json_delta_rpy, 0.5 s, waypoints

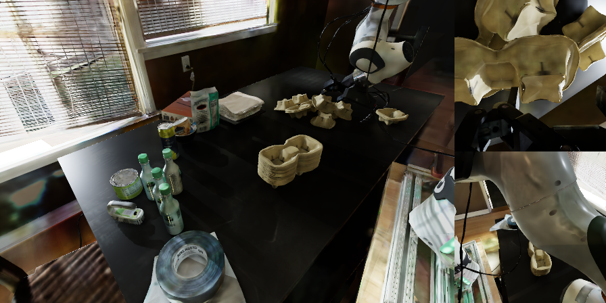R 415 -550 130, 64 -35 -68, 72 56 40, 83. Camera 199 506 540, 50 -64 -58, -80 -59 -4

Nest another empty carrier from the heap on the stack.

{"arm": {"position": {"x": 21.9, "y": -23.8, "z": -35.2}, "rotation": {"roll": -0.7, "pitch": 1.7, "yaw": -0.8}, "grip": 0.94}}
